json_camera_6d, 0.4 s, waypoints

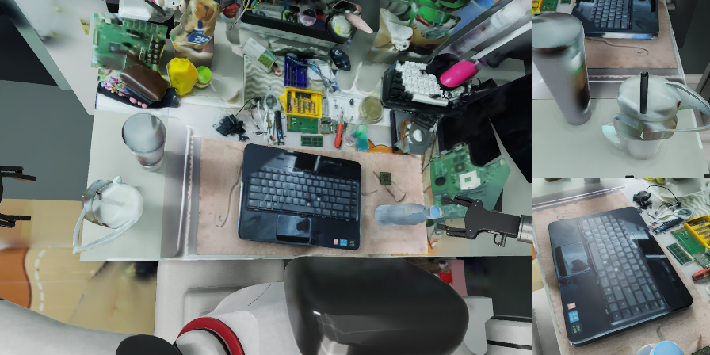R 425 87 792, -77 -13 62, 36 -89 26, 59. L -415 34 571, 34 18 92, 0 98 -19, 62. Camera 855, 27 -18 -95
{"right": {"position": [0.425, 0.087, 0.792], "rotation": [-0.519, -0.427, -0.741, 0.364, -0.894, 0.260], "gripper": 0.059}, "left": {"position": [-0.415, 0.034, 0.571], "rotation": [0.942, -0.061, -0.330, -0.003, 0.982, -0.189], "gripper": 0.062}}

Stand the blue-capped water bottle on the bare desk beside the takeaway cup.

{"right": {"position": [0.407, 0.084, 0.807], "rotation": [-0.512, -0.429, -0.744, 0.363, -0.893, 0.265], "gripper": 0.019}, "left": {"position": [-0.414, 0.034, 0.571], "rotation": [0.942, -0.060, -0.330, -0.003, 0.982, -0.189], "gripper": 0.063}}
